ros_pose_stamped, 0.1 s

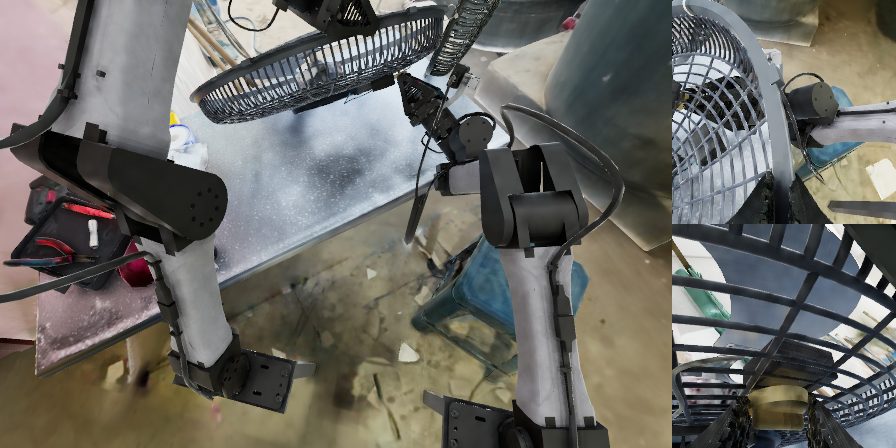R 595 6 142, 59 71 39, 76 -31 -57, 29. L 448 59 334, 32 -69 -64, -79 -58 23, 8. Camera 57 -2 557, 42 18 -89, 20 -97 -10
right_pose: {position: {x: 0.5951, y: 0.0056, z: 0.1419}, orientation: {x: -0.547, y: -0.057, z: -0.597, w: 0.584}}
right_gripper: {position: 0.0291}
left_pose: {position: {x: 0.4478, y: 0.0587, z: 0.3338}, orientation: {x: 0.829, y: -0.367, z: 0.318, w: 0.279}}
left_gripper: {position: 0.0083}

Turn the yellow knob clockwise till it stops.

right_pose: {position: {x: 0.5921, y: 0.0116, z: 0.1427}, orientation: {x: -0.550, y: -0.029, z: -0.556, w: 0.622}}
right_gripper: {position: 0.0487}
left_pose: {position: {x: 0.4530, y: 0.0570, z: 0.3376}, orientation: {x: 0.821, y: -0.370, z: 0.335, w: 0.276}}
left_gripper: {position: 0.0000}
